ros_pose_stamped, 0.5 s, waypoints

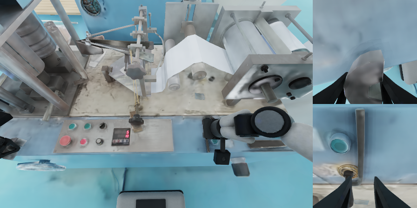R 431 -250 55, 25 -1 -97, 5 100 0, 30. L 381 494 51, 12 -4 -99, -28 -96 1, 42. Camera 263 -38 561, 50 -1 -87, -2 -100 0
right_pose: {position: {x: 0.4305, y: -0.2498, z: 0.0553}, orientation: {x: 0.026, y: 0.992, z: -0.004, w: 0.127}}
right_gripper: {position: 0.0296}
left_pose: {position: {x: 0.3814, y: 0.4937, z: 0.0508}, orientation: {x: 0.988, y: -0.142, z: 0.064, w: 0.013}}
left_gripper: {position: 0.0417}

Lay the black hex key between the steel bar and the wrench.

right_pose: {position: {x: 0.4291, y: -0.2502, z: 0.0509}, orientation: {x: 0.030, y: 0.992, z: -0.006, w: 0.123}}
right_gripper: {position: 0.0308}
left_pose: {position: {x: 0.3822, y: 0.4939, z: 0.0510}, orientation: {x: 0.987, y: -0.144, z: 0.066, w: 0.009}}
left_gripper: {position: 0.0000}
